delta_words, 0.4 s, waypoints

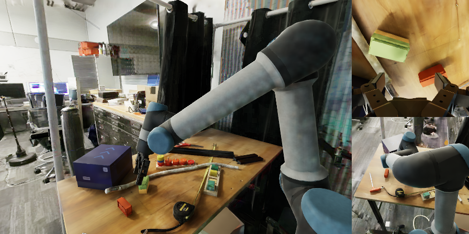R -155 378 549, -29 94 -19, 34 -8 -94, 77. Camera 461, 0 24 97, 100 1 0

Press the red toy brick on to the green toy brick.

R left 17 down 3 near 54 tipnear 10 ccw 25 tipleft 24 open 1
